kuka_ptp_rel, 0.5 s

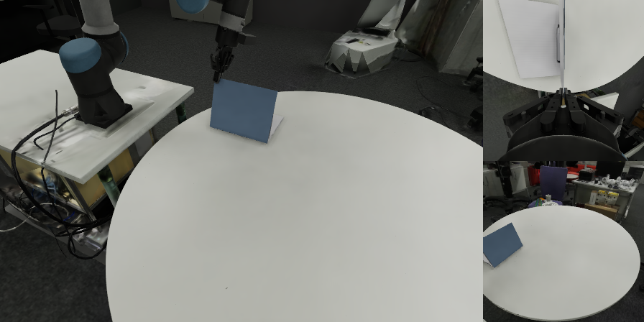R joints -161 -84 117 -107 -104 23, 360 201 177, -18 -31 -93, 0 -95 32, 5. Camera 796 -550 594, -31 67 -68, 91 42 0

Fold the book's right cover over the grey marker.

PTP_REL {A1 2.86, A2 2.78, A3 -1.96, A4 1.63, A5 -2.72, A6 4.22}
GRIP(0.3)
